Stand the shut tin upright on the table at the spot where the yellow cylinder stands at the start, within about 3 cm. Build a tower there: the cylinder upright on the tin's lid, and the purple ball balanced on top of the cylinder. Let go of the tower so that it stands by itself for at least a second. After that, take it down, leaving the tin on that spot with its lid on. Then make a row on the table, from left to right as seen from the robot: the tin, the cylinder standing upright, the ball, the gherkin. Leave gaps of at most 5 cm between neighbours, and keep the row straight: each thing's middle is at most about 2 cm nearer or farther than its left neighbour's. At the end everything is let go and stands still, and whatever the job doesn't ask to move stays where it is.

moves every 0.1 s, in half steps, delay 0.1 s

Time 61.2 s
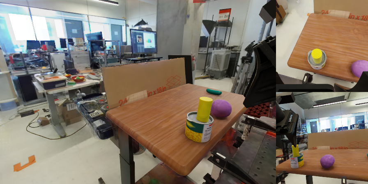C519 R558532320441566546560499580053

R465472509503500508500
R464470507504500509500
R462468508504500509500
R462466508504500509500
R462468508504500509500
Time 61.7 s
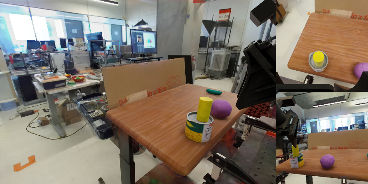C519 R555533321441567545560499580053

R468466507507500510500
R474466505507500510500
R479466504504500509500
R481468503504500509500
R481466503504500509500
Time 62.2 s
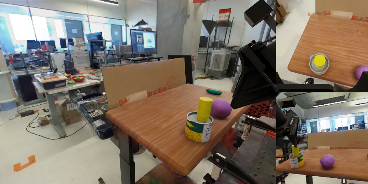C519 R553534322441567545560499580053

R481466503504500509500
R482470502503500508500
R488480501
R494492499
hold
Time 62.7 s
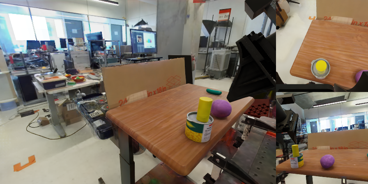C519 R550530322438564546559500580053

hold
hold
hold
R491510508
R481520515
R469536523
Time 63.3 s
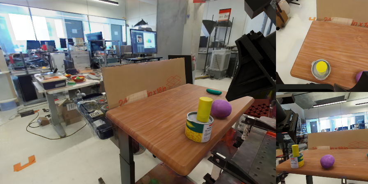C519 R549530323438563546560500580053

R464548526
R461550528
R461548528
R468540524
R473534521
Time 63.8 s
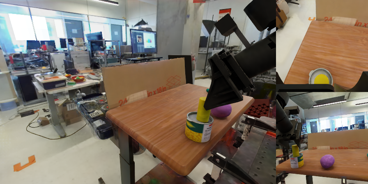C519 R541538329438563546560500580053

R484522513
R492512506
R497506502
R497504502
R497504502
R498506501
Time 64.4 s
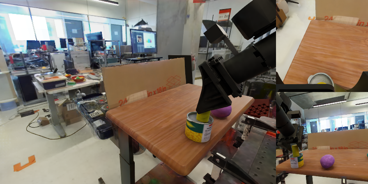C519 R539541330438564546560500580053

R498506501
R500506500
R500504500500500500460
R500500500500500500460
R502502499500500500462
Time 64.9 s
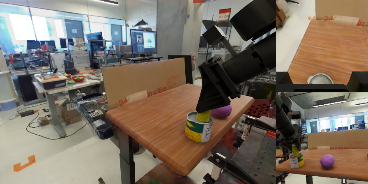C519 R538542331438564546560500580032

R502502499500500500475
R502502499500500500475
R502502499499500498475
R502472499501500502490
R502442499502500503490
R516424516503504505490
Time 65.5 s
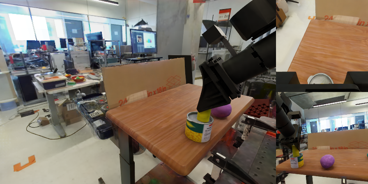C519 R539542330439565545560500580026

R527410537508508509490
R536440550508510509490
R547482560506512506490
R543510543503508501490
R543534536500506500490
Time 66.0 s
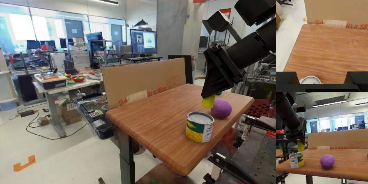C519 R544534338442563551566500576026

R549560530498506497490
R545562518494504494490
R544574509492504491490
R536570507493504493490
R536570507496504493490
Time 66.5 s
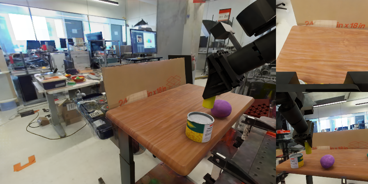C519 R548539345443561556570500572026

R535562503494502492490
R531556496493502493490
R524550496496500493490
R523548494496500493490
R526550492493500493490
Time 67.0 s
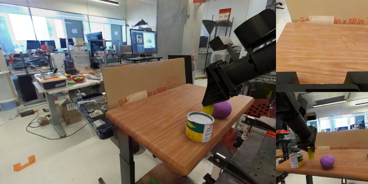C519 R550546347444561557571500570026

R526548492494502494490
R526544495496502493490
R524542493494500494490
R522536490494500494490
R518530488494498494490
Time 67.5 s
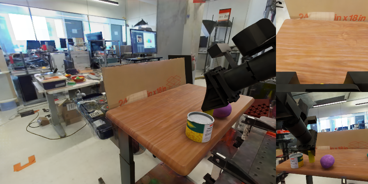C519 R550550347445561557572500570026

R518526488496498493490
R518526488497498495490
R518526488497498495490
R518526488496498493490
R518526488494498494490
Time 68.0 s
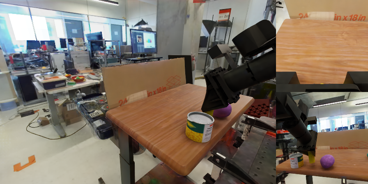C519 R550550347445561557572500570026

R518524488494498494490
R517522489497498495490
R513514494
R507506500
R502498503
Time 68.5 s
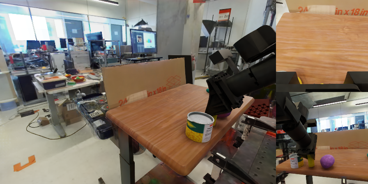C519 R552554345446564555571499571026

hold
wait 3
R499502503
R498506501
R500508500500502500522
R503510498496502498522
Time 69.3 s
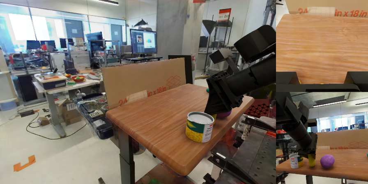C519 R552553346445563556571499571026

R503510498496502498521
R503508498
R503508498
R501506497
R502506499
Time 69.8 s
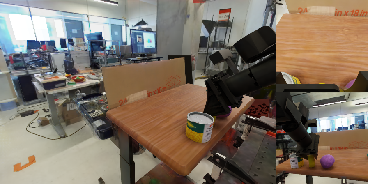C519 R552554345445563555571499571048

R507474493501500502500
R511442488505500504500
R519416485506500506500
R521390488511502509500
R532396505510502508500
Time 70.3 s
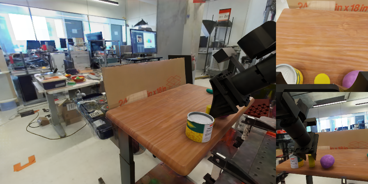C519 R556551342448567553571499570048

R540406521510500508500
R544426545508500504500
R540434557508496504500
R537436562508494504500
R536442565509494503500
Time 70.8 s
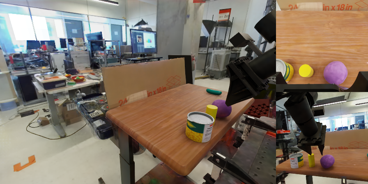C519 R569543346452570553575501567048

R534450566508492502500
R535462568504492499500
R537470569504492499500
R534470573506492498500
R534470573506492498500
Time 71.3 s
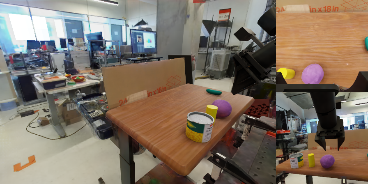C519 R580540358454572552576501565048

R534472576506494498500
R535474578506494498500
R535478578506494498500
R533480579506494498500
R532482580506494498500
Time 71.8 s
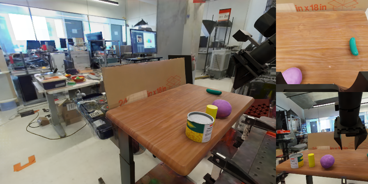C519 R590540371457575550576502564048

R530484581506494498500
R529486584508494497500
R526490586508496497500
R523494585508496497500
R511490560506496498500
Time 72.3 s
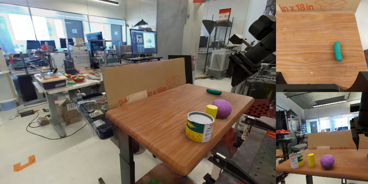C519 R598542385458577548577501564048

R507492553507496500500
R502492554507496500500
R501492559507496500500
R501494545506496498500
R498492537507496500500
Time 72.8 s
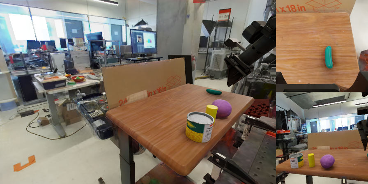C519 R600545395459578547577501564048

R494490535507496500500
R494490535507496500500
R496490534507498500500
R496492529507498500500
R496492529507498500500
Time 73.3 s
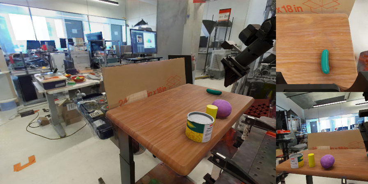C519 R600547399459578547576501565048

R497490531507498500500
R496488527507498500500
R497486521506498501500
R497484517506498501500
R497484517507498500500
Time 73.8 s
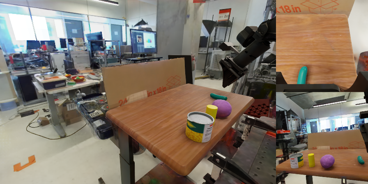C519 R599548401459578547576501565048

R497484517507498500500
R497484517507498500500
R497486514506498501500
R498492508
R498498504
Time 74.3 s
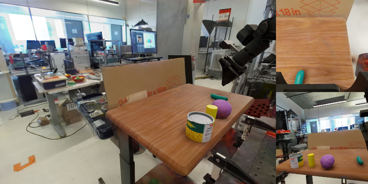C519 R599546403459577549576499565048

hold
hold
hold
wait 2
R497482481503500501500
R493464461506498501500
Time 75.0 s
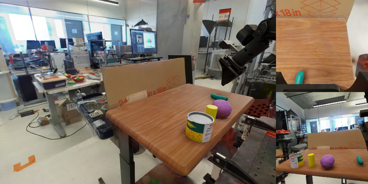C519 R599546403458576549576499565048

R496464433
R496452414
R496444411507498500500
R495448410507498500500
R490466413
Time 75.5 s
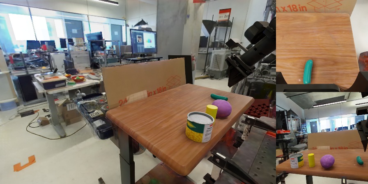C519 R600544392458576549576499565048

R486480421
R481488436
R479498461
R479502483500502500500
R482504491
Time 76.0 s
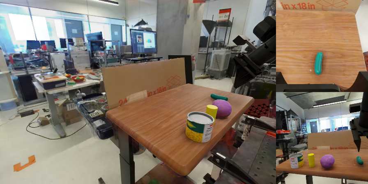C519 R599543383457575550574498567048

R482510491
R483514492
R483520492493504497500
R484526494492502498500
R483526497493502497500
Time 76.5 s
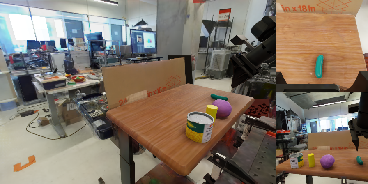C519 R597543384457575551575498566048

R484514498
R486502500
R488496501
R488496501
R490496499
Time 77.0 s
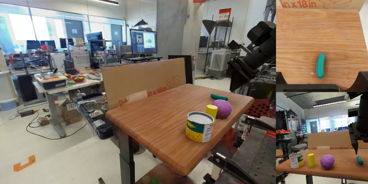C519 R596546383457576549574499567048

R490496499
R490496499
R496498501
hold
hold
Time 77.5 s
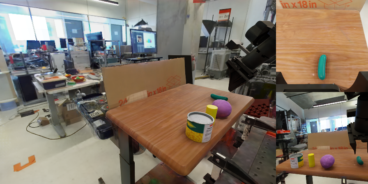C519 R594546383458576549575499566048

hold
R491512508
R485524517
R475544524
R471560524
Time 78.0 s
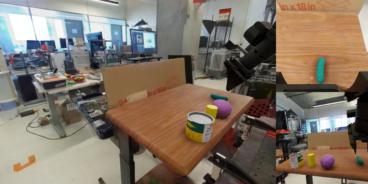C519 R593547386458575551575498566048

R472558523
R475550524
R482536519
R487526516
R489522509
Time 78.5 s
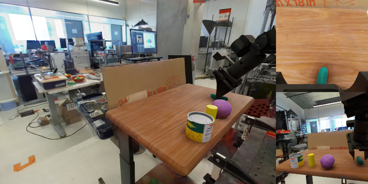C519 R588557391458576550575498566048

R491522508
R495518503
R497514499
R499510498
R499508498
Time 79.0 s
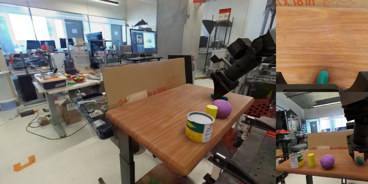C519 R587560393458576550575498566048

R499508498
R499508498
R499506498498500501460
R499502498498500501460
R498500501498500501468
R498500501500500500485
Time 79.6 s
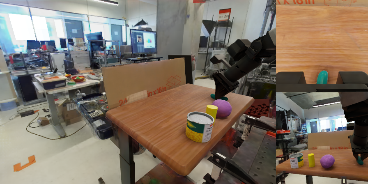C519 R587561393458576549575499566015

R499500498500500500486
R501500497498500501486
R501470497501498502490
R499440498504498502490
R496428479506484501490
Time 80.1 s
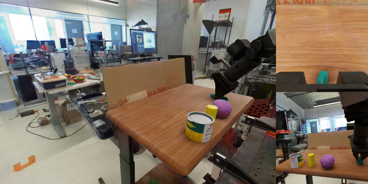C519 R587561392459577548575500566015

R492416462511470502490
R495418453514460503490
R502430446516454502490
R503460433510450501490
R499484423507448500490
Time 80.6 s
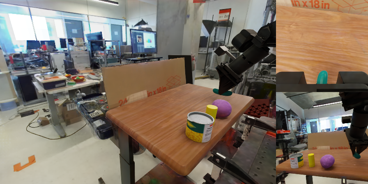C519 R585552385451577541563499577015

R494498422506448501490
R489496430508452502490
R487490441510456501490
R493494457508468502490
R494498470508478502490
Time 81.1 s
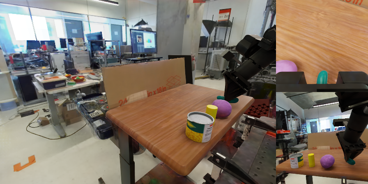C519 R584555373442578525541500591014

R496502476507484503490
R498502479504488502490
R498502479504490502490
R499508481503490501490
R500512478501492502490
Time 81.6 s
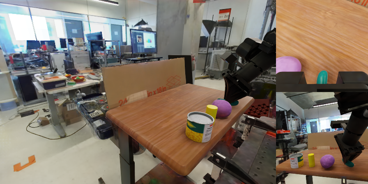C519 R583557372440577523534499594014

R501514480500492500490
R500514478498492501490
R501512480498494501490
R501512480
R501512480
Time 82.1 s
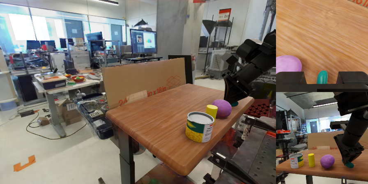C519 R583558371440577523533498594014

R503512479
R501512480
R502506484
R500498493
R499494498
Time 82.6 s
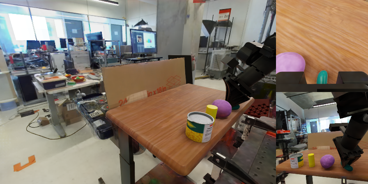C519 R583560369439577520531500595014

R500492500
R500492500
R500492500
R500492500
R500492500
R501492502
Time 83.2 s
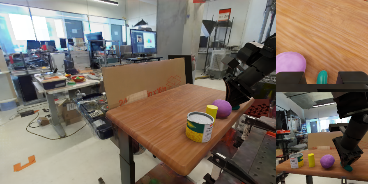C519 R583561369439577520531500595014

R499492503
R499494503
R499496503
hold
hold
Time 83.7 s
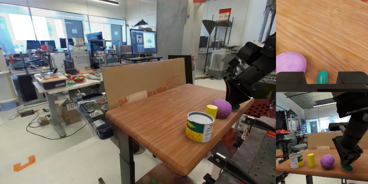C519 R583560369439577520531499595014

hold
R501502502
R501508502
R501506502500500500524
R500508500499500498524
R502508499499500498521
R502508499
R502508499
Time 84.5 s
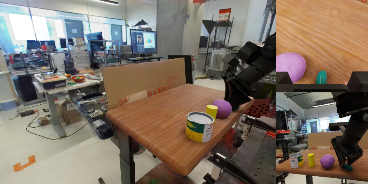C519 R583560369439576521531499595038

R502508499
R512480499502502499500
R522452500504502499500
R528428496506506501500
R529412500511508505500
R531410499510516508500
R529418490506522508500
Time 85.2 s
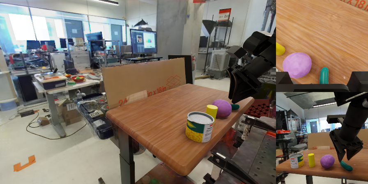C519 R585550367439576523532497595038

R519430471502526511536
R512440453498528511536
R509450446498532511522
R507454445499534513500
R506464436497536514500
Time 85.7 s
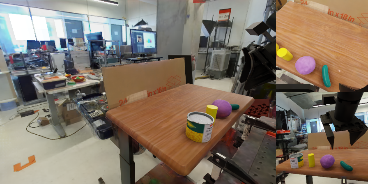C519 R588534360438569537545493589074

R501472430494534513500
R501484430493532512500
R505492439495530511500
R507500452494526509500
R508506461492520506500
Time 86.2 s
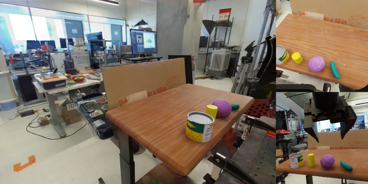C519 R587527347440563550560494580074

R508508468493516504500
R508510473495514503500
R506510477495512503500
R504508481497510502500
R503508483496508501500
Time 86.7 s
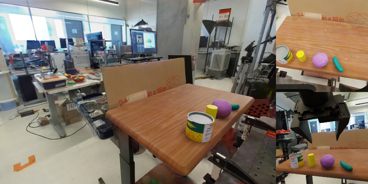C519 R588527340442562554566496575074

R503514491493506500500
R505522497490506499500
R503526498489504498500
R503526498489504498500
R503524498490504499500
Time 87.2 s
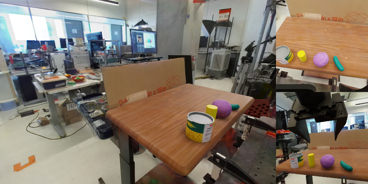C519 R588527339443561555567496574074

R503524498490504499500
R503524498490502499500
R503522498492502498500
R502520499492502498500
R502514499494502499500
R503508501
hold
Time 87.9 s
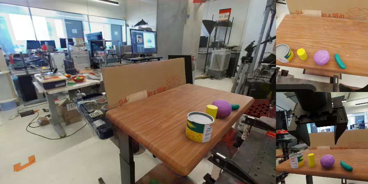C519 R588529339444563553568499574074

hold
hold
hold
hold
hold
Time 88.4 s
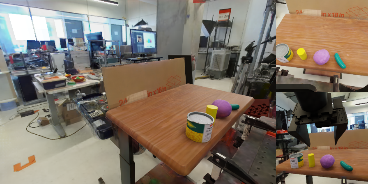C519 R589530339444564553568499574074

hold
hold
hold
hold
hold
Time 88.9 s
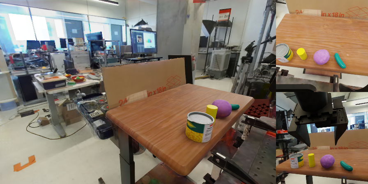C519 R589530339444564553568499574074

hold
hold
hold
hold
hold
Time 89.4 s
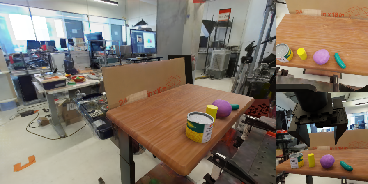C519 R589530339444564553568499574074

done
